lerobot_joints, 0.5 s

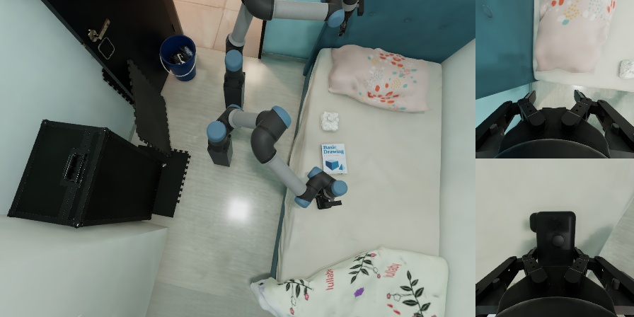R joints 152 -49 79 -124 -91 43, 711 -476 511, 6 -6 -100, -94 -34 -3, 73. L joints -169 -74 78 -104 -89 6, 610 511 782, 17 4 -98, 9 -100 -3, 85. Camera 221 -673 1881, -5 23 -97, 98 21 0
{"right_j1.pos": 152.2, "right_j2.pos": -49.2, "right_j3.pos": 79.4, "right_j4.pos": -124.4, "right_j5.pos": -91.3, "right_j6.pos": 42.8, "right_grip.pos": 86, "left_j1.pos": -168.7, "left_j2.pos": -74.0, "left_j3.pos": 77.6, "left_j4.pos": -103.6, "left_j5.pos": -89.4, "left_j6.pos": 6.3, "left_grip.pos": 100}

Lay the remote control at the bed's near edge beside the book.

{"right_j1.pos": 152.2, "right_j2.pos": -48.5, "right_j3.pos": 79.3, "right_j4.pos": -125.0, "right_j5.pos": -91.5, "right_j6.pos": 43.0, "right_grip.pos": 39, "left_j1.pos": -168.7, "left_j2.pos": -74.0, "left_j3.pos": 77.6, "left_j4.pos": -103.6, "left_j5.pos": -89.4, "left_j6.pos": 6.3, "left_grip.pos": 100}
